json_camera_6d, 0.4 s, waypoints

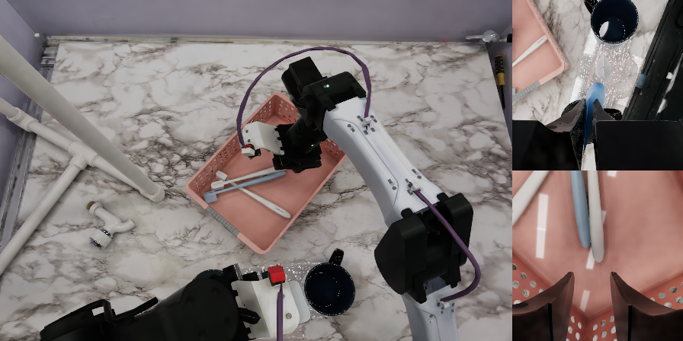R 76 -21 755, -39 42 82, -23 -91 35, 37. L -9 176 491, 67 -3 74, 35 89 -28, 7. Camera 756, 0 -34 -94
{"right": {"position": [0.076, -0.021, 0.755], "rotation": [-0.890, 0.054, -0.452, -0.233, -0.907, 0.350], "gripper": 0.037}, "left": {"position": [-0.009, 0.176, 0.491], "rotation": [0.653, -0.449, -0.609, 0.351, 0.893, -0.283], "gripper": 0.007}}

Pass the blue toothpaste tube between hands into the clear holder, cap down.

{"right": {"position": [0.076, -0.020, 0.755], "rotation": [-0.889, 0.052, -0.456, -0.232, -0.908, 0.349], "gripper": 0.037}, "left": {"position": [-0.011, 0.178, 0.493], "rotation": [0.643, -0.459, -0.613, 0.362, 0.888, -0.285], "gripper": 0.000}}
